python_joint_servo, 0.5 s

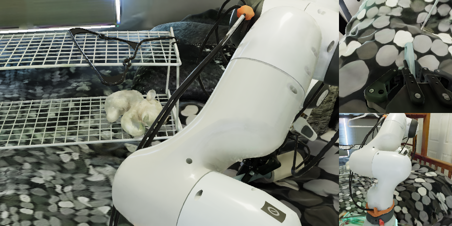R joints -3 49 13 -88 13 106 31, 533 167 341, -55 31 -77, 50 87 -1, 20. Camera -400 -218 1081, 73 48 -49, 55 -83 0
arm.servo_j([-0.058, 0.854, 0.235, -1.544, 0.222, 1.853, 0.541])
arm.gripper.move(0.020)

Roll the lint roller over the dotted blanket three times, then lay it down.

arm.servo_j([-0.064, 0.851, 0.238, -1.558, 0.226, 1.875, 0.538])
arm.gripper.move(0.044)
